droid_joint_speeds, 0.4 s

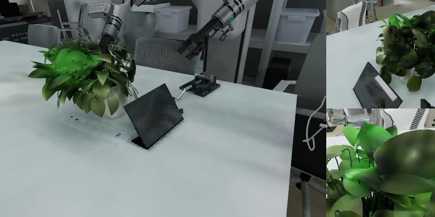R joints 40 87 -109 -68 42 44 26, 591 -264 160, 73 10 -68, 6 -99 -8, 32. L joints -67 -64 157 102 -31 -25 -73, 476 40 231, 60 -50 -62, -64 -77 0, 64. Camera 1080 322 419, -73 -45 -51, -51 86 -2

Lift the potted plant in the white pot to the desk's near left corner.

[0.00, 0.00, 0.00, 0.00, 0.00, -0.01, 0.00, 0.51, 0.00, 0.00, 0.00, 0.00, 0.00, 0.00, 0.00, 0.00]
